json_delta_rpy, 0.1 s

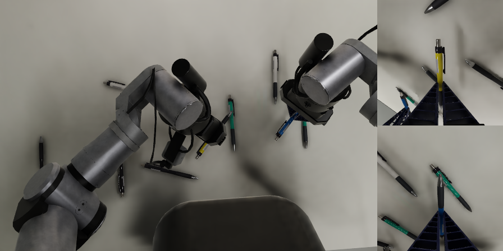R 365 -254 53, 0 3 -100, -68 -73 -2, 8. L 338 -59 55, -13 -31 -94, 67 68 -31, 8. Camera 130 16 1138, 21 -2 -98, -8 -100 0

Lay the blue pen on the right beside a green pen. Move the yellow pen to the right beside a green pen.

{"right": {"position": {"x": -6.9, "y": -10.4, "z": -1.2}, "rotation": {"roll": 0.3, "pitch": 0.5, "yaw": 4.3}, "grip": 0.00}, "left": {"position": {"x": 0.3, "y": -9.2, "z": -1.3}, "rotation": {"roll": -0.5, "pitch": 1.0, "yaw": 4.0}, "grip": 0.00}}
